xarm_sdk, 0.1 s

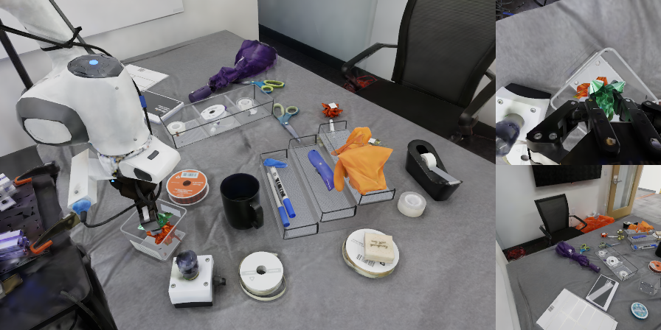R 339 -259 63, -1 -1 -100, 28 96 -1, 27. Camera 273 -745 601, 39 64 -66, 82 -57 -6
arm.set_servo_cartesian([338.9, -259.3, 63.3, -179.6, -0.2, 163.6])
arm.set_gripper_position(259)

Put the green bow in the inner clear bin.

arm.set_servo_cartesian([342.6, -260.0, 53.2, -179.8, -0.1, 163.7])
arm.set_gripper_position(64)
